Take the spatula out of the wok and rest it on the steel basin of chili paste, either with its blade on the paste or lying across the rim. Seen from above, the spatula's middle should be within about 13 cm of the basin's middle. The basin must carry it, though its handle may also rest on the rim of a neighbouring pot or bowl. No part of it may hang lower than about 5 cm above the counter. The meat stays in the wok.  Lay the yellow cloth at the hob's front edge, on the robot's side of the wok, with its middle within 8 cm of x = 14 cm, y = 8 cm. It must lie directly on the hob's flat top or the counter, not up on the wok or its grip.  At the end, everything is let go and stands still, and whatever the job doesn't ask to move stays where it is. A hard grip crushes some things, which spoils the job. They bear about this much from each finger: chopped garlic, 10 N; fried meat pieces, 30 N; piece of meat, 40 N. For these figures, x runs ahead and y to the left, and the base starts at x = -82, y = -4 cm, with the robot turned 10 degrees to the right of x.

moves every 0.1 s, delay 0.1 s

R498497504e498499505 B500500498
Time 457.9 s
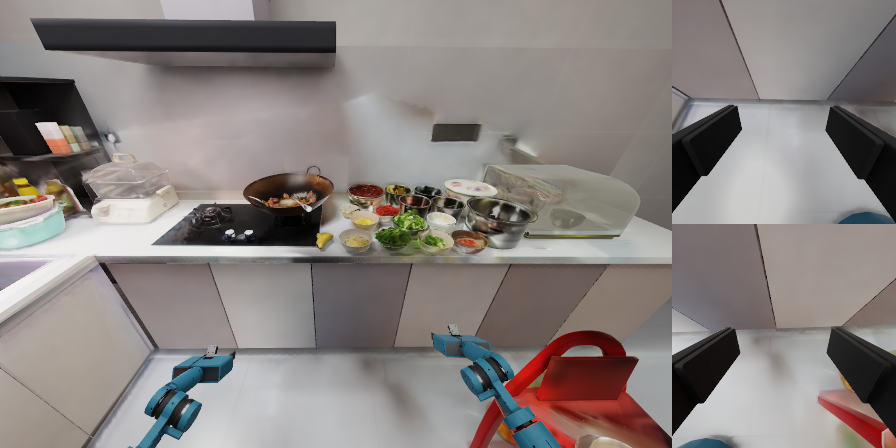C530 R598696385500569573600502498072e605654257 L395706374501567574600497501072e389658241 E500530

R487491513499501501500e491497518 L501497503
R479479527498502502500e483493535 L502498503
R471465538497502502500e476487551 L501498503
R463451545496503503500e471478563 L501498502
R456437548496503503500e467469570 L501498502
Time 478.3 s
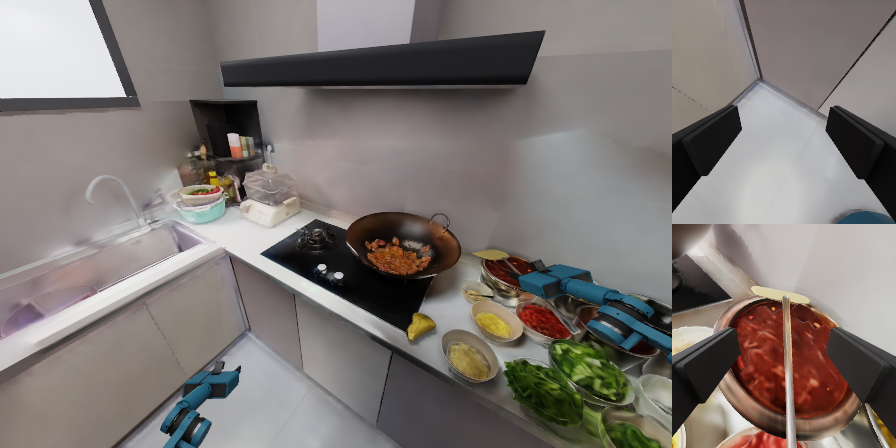C530 R668633408502546589595471513071e684601266 L403730375502567574600497500072e402658245 E500530

R499497498
hold
hold
hold
hold
hold
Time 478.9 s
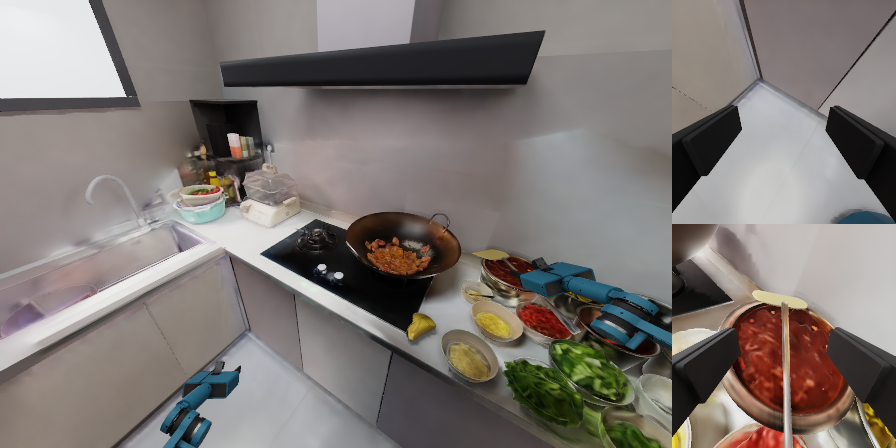C530 R668632407502546589595471513071e685598266 L403730375502567574600497500072e402658245 E500530

hold
hold
hold
R495500500499500501500e500499502
R482502500498501503500e498498507
R466504500496502504500e496498514
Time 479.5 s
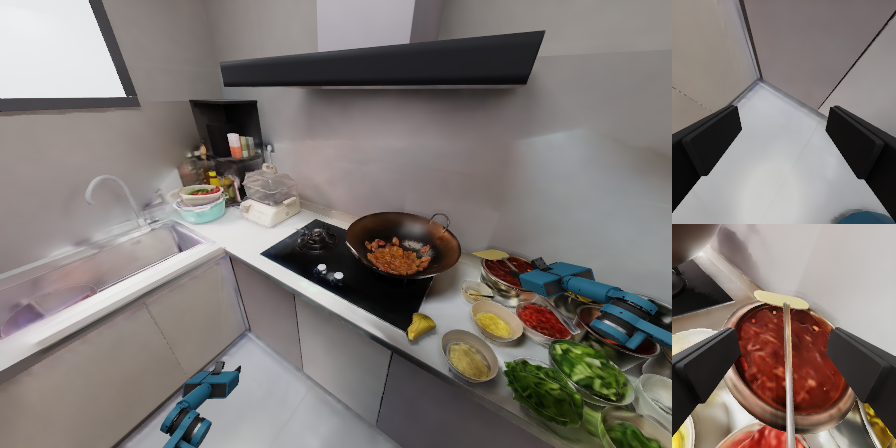C530 R666632407502546589595472513071e685598267 L403730375502567574600497500072e402658245 E500530

R453505498495502505500e494497520
R444503495495502506500e492495523
R442500491495504505500e491493526
R443497488496505504500e489492529
R447494486498505504500e489490528
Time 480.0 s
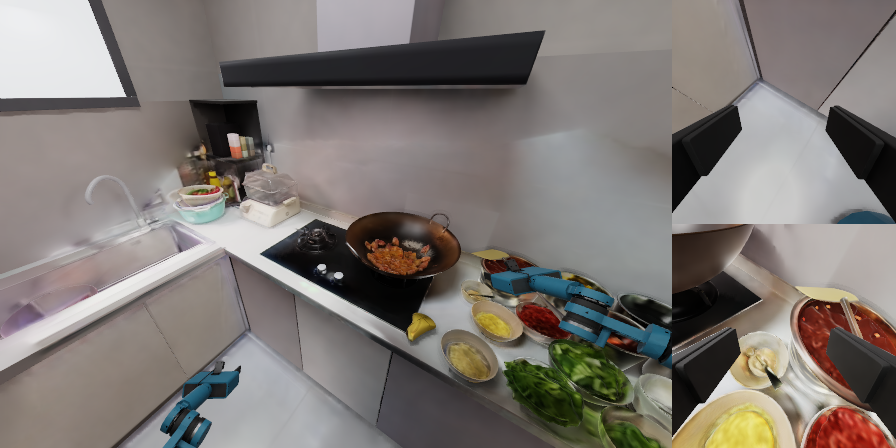C530 R642634404504555583598483507071e681595278 L403730375502567574600497500072e402658245 E500530

R455491484499506504500e490488526
R463488484500506503500e490488524
R471488486502505502500e491489520
R480490489502503501500e494491514
R489494493501502501500e496494508
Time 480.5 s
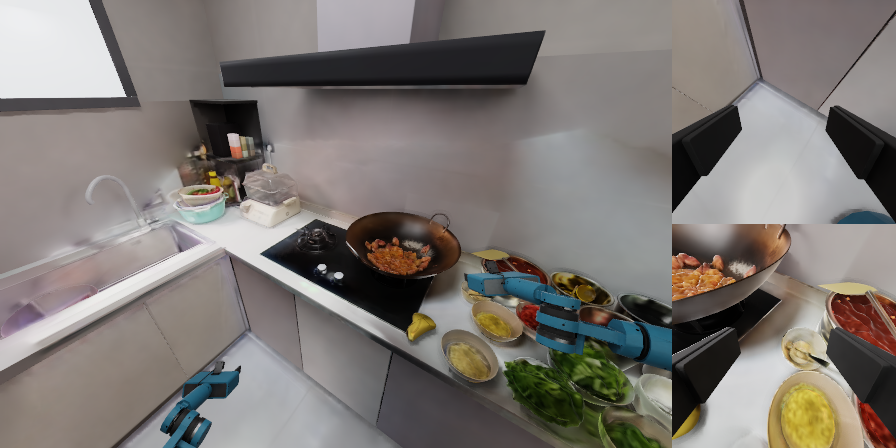C530 R622630396510556583599489496071e677590290 L403730375502567574600497500072e402658245 E500530

R495497498e498498503
R499500500
hold
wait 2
R497503500499501501500e497501504
R488513500496505504500e488504514
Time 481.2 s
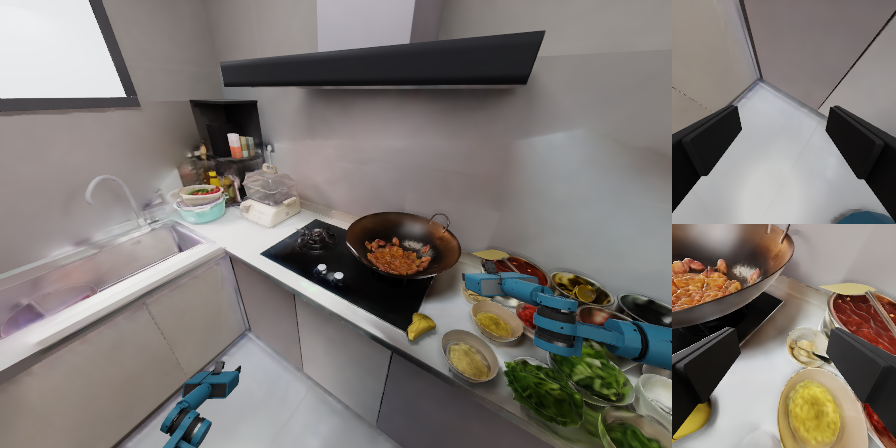C530 R619629395510555583599490494071e674589293 L403730375502567574600497500072e402658245 E500530

R476525500494510507500e475509527
R464535498492513509500e462513536
R454540493490516510500e450515541
R447539486489518509500e440516542
R442535479490519507500e432514540
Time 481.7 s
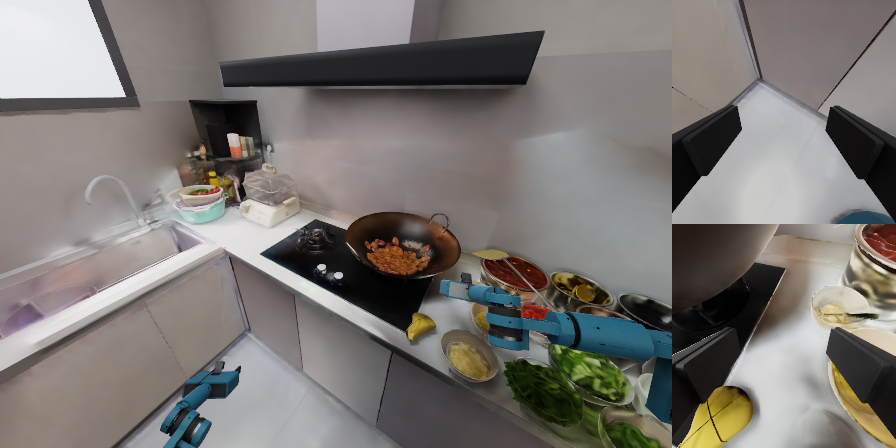C530 R604645392520568570595503470071e657595308 L403730375502567574600497500072e402658245 E500530

R441528472492519504500e427512535
R443519469494518501500e426510528
R448512468496516499500e431507520
R456505470498512499500e441504513
R467501476500509498500e456502507
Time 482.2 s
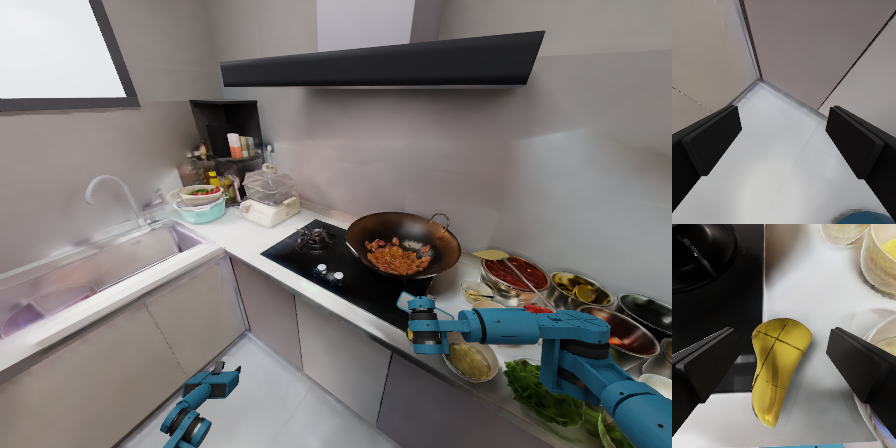C530 R577657377538577551579502438071e622600323 L403730375502567574600497500072e402658245 E500530

R481499486500505498500e473501504
R492499495e490500501
hold
hold
hold
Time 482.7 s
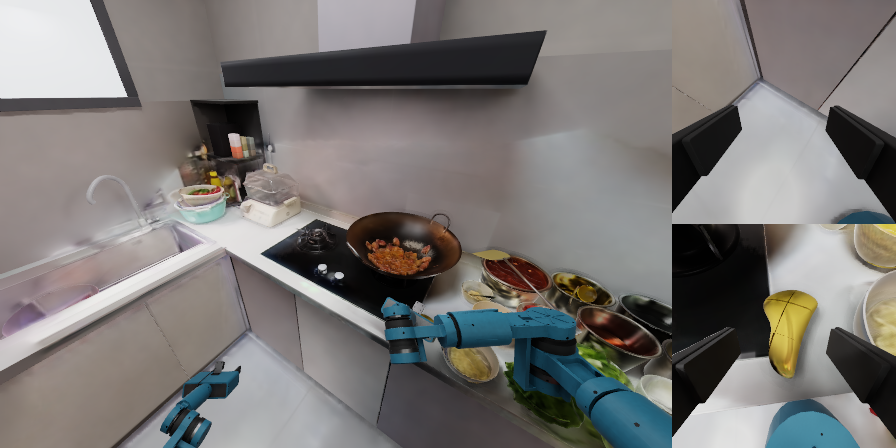C530 R569657372542576549575501434071e611601325 L403730375502567574600497500072e402658245 E500530

hold
R502505502
R504511504
R506513504e503521489
R506513503e503525486
R505515501
R505513503
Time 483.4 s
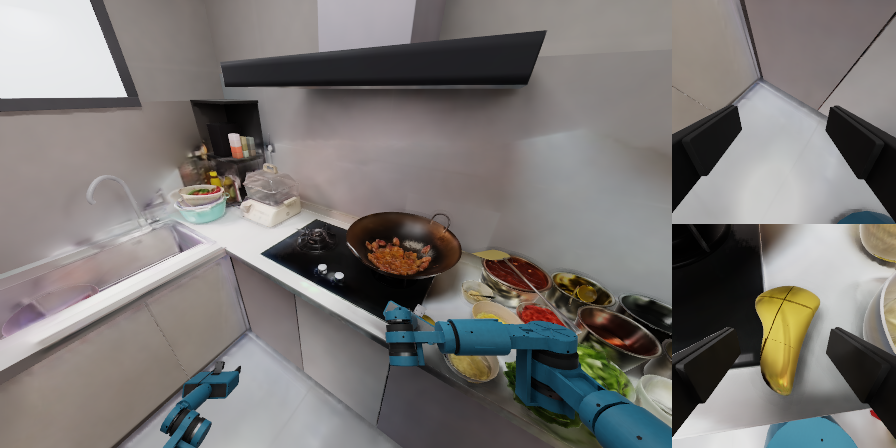C530 R571662373543576548575500434071e612608322 L403730375502567574600497500072e402658245 E500530

R505512504e502515490
R505511503e502518489
R503509500
R501503500500500500460
R500501500500500500460
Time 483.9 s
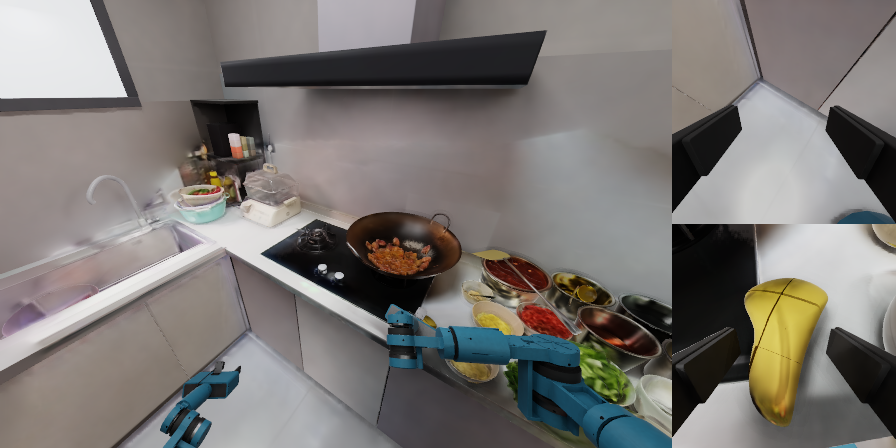C530 R574667375543576548575500434065e613613318 L403730375502567574600497500072e402658245 E500530

R500500500500500500460
R500500500500500500460
R500500500500500501464
R500500500500500501464
R500500500500500500464
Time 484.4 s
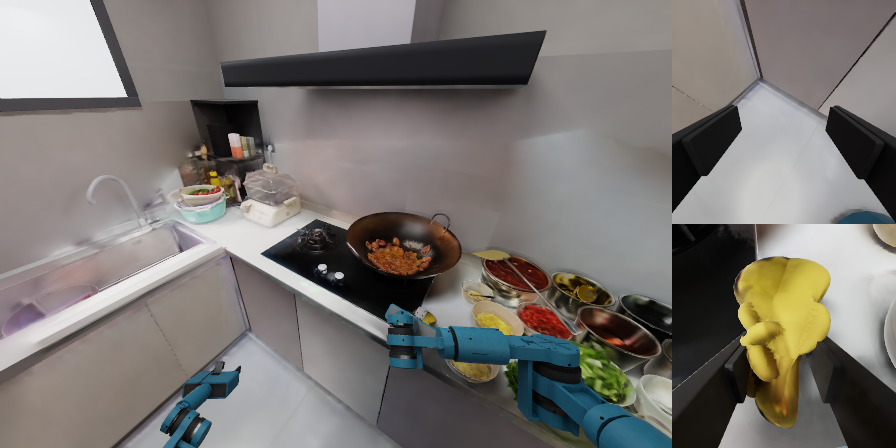C530 R574667375543576548575500433036e613613318 L403730375502567574600497500072e402658245 E500530

R500494499
R500488499
R499486499500500500466e497505497
R499485499500500500466e496507496
R498487498500500501466
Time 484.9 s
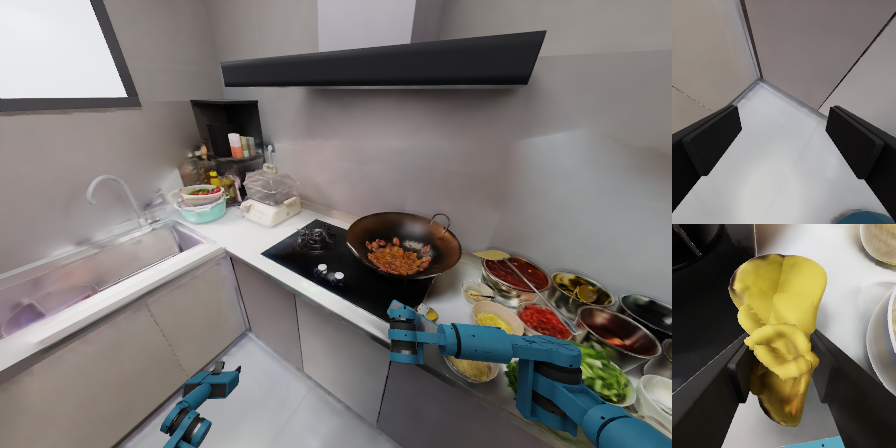C530 R575663375544576548574500433034e613613318 L403730375502567574600497500072e402658245 E500530

R499486499
R499486499
R499488499e495505497
R500494500e496507496
hold
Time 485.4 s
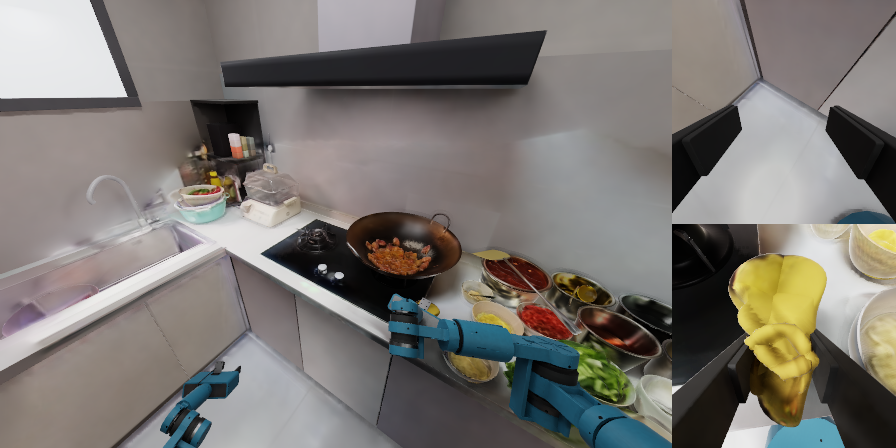C530 R574656374543576549575500433034e612613318 L403730375502567574600497500072e402658245 E500530

hold
hold
R493502503499499500490e495498502
R477506512498495500490e485493506
R458510522498490500490e474488509
R446512530499487500490e464483511
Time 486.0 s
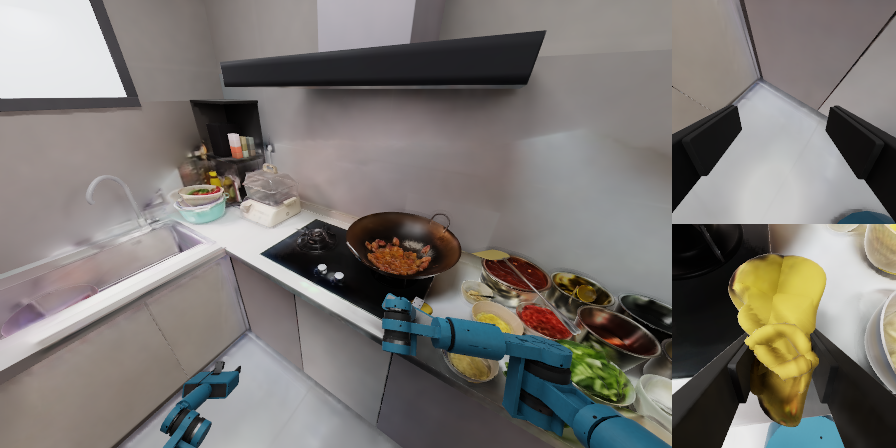C530 R567659378540577549578499437034e607612319 L403730375502567574600497500072e402658245 E500530

R440510534500486500490e459479511
R441505535501487500490e457478509
R447500533502488500490e460479506
R458497526502491500490e468482504
R475496516502495500490e480489502
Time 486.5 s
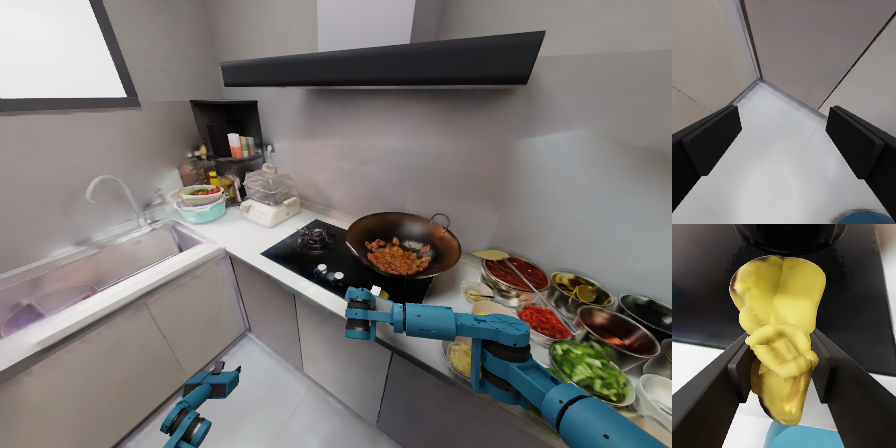C530 R538663395527577557591500458034e588603324 L403730375502567574600497500072e402658245 E500530

R491497506e492496500
hold
hold
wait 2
R500506500
R500512501
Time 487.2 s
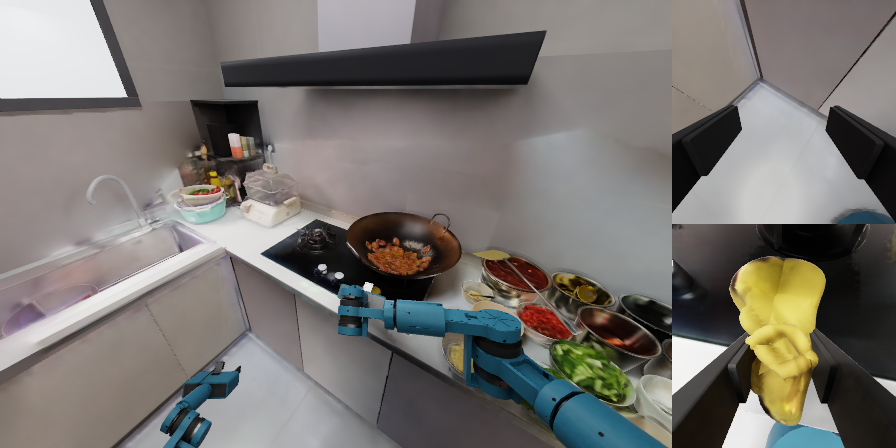C530 R534662398525576559592501460034e584601324 L403730375502567574600497500072e402658245 E500530

R500513500
R500507500500500499531e496515491
R500502500500500500531e497515491
R499503497499500501525
R500501499500500500510
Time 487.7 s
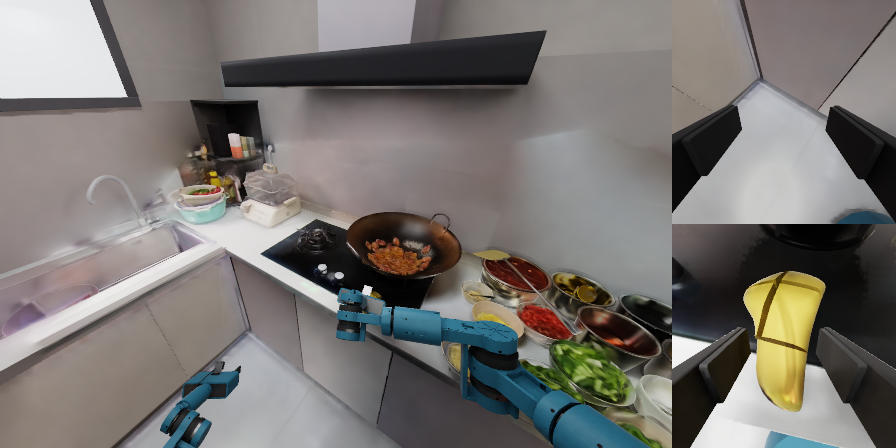C530 R534667398525576560592500461059e582606321 L403730375502567574600497500072e402658245 E500530

R499494497500500500508
R498489495500500500507
R497488494e498506496
R497488494e497507495
R496490492
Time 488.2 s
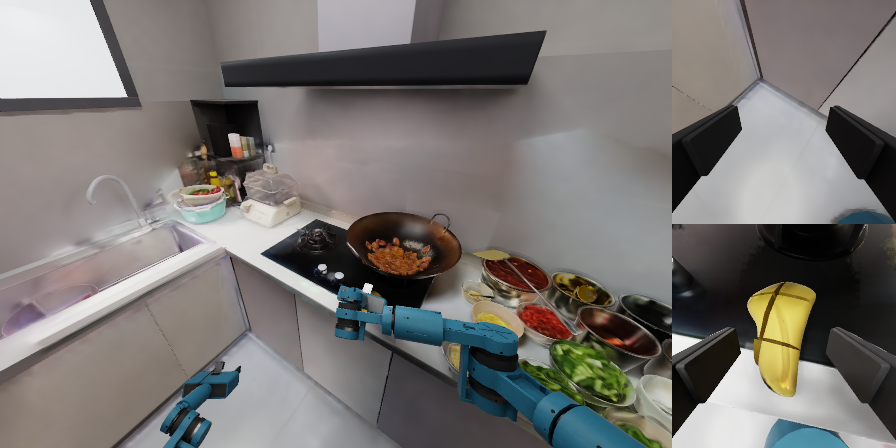C530 R533662397526576560592500461071e582606321 L403730375502567574600497500072e402658245 E500530

R497488493
R497487493
R497487494
R496488494e495504496
R497488494e495506495
